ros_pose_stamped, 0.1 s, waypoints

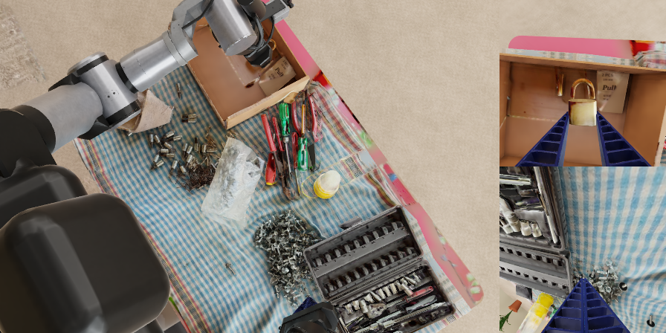R 307 -225 51, 36 22 -91, -93 12 -34, 3. L 507 311 93, 33 3 -94, 10 -99 0, 36. Camera 221 -117 1274, 11 17 -98, 85 -53 0
right_pose: {position: {x: 0.3067, y: -0.2246, z: 0.0515}, orientation: {x: -0.660, y: 0.720, z: -0.042, w: 0.211}}
right_gripper: {position: 0.0028}
left_pose: {position: {x: 0.5069, y: 0.3105, z: 0.0935}, orientation: {x: -0.985, y: -0.050, z: -0.168, w: 0.007}}
left_gripper: {position: 0.0361}

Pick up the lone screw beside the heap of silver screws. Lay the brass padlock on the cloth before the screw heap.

right_pose: {position: {x: 0.3045, y: -0.2265, z: 0.0589}, orientation: {x: -0.659, y: 0.720, z: -0.043, w: 0.212}}
right_gripper: {position: 0.0000}
left_pose: {position: {x: 0.5044, y: 0.3092, z: 0.1094}, orientation: {x: -0.984, y: -0.050, z: -0.170, w: 0.009}}
left_gripper: {position: 0.0000}
